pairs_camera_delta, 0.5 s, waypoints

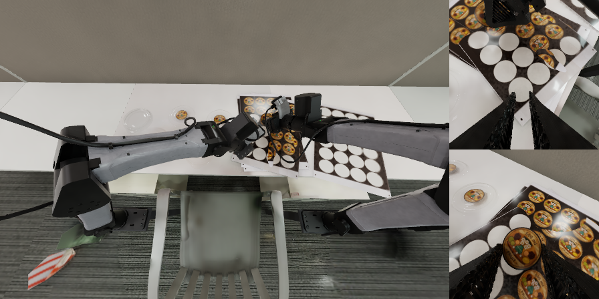R 208 -143 589, -40 -32 86, 82 -53 19, 62. L 94 -17 528, 51 3 86, 55 76 -35, 23. Camera 562, 0 -40 -91

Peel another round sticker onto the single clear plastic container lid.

R: position x=-127 y=+40 z=-45 rotation rx=-3.7 ry=-2.6 rz=-10.3 grip=-2 | L: position x=-186 y=-43 z=-52 rotation rx=+1.1 ry=-6.6 rz=-19.0 grip=+33
